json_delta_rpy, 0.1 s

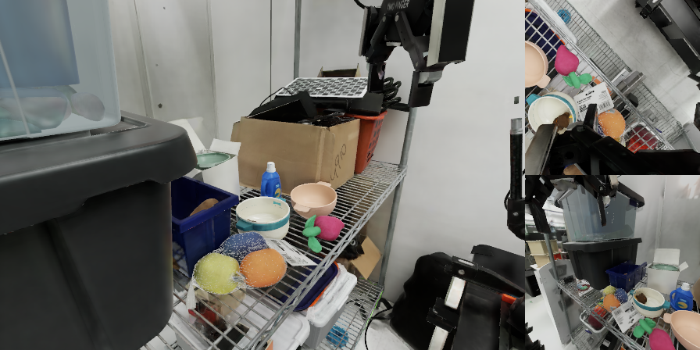R 467 -24 324, 2 -13 -99, -79 61 -10, 84. Camera 344 340 360, 65 -67 -37, -72 -69 -1

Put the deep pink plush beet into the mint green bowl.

{"arm": {"position": {"x": 7.8, "y": -6.7, "z": -9.4}, "rotation": {"roll": 0.4, "pitch": -0.2, "yaw": 2.9}}}
